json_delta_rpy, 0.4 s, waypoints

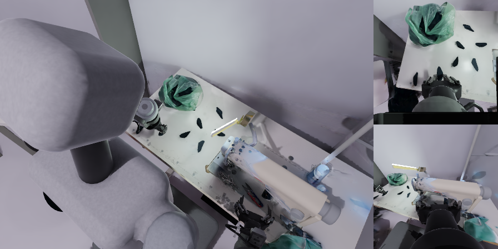R 292 -330 227, 78 23 -58, 26 -96 -2, 89. L 361 200 63, 26 4 -97, 13 -99 0, 27. Camera -26 -281 1159, 39 32 -86, 62 -79 -2

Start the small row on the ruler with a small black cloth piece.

{"left": {"position": {"x": -46.6, "y": -91.8, "z": -21.6}, "rotation": {"roll": -0.3, "pitch": 0.5, "yaw": -5.1}, "grip": 0.23}}
